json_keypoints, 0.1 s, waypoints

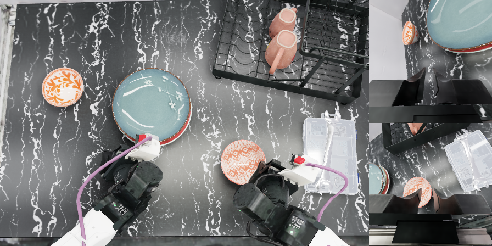R 244 -171 112, 82 -25 -52, -42 -88 -23, 35. L 287 224 83, 82 30 -48, -12 -74 -66, 21. Camera 123 39 1025, 25 0 -97, -1 -100 0
{"right": {"points": [145.8, -141.1, 174.0, 255.5, -147.1, 118.4, 232.6, -195.3, 105.6]}, "left": {"points": [188.4, 188.2, 141.4, 284.5, 209.0, 69.6, 289.6, 239.2, 96.8]}}

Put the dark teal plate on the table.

{"right": {"points": [145.2, -140.8, 173.3, 254.7, -146.8, 117.7, 232.5, -194.1, 105.1]}, "left": {"points": [175.8, 173.6, 133.0, 275.1, 191.3, 65.1, 284.3, 214.9, 96.5]}}
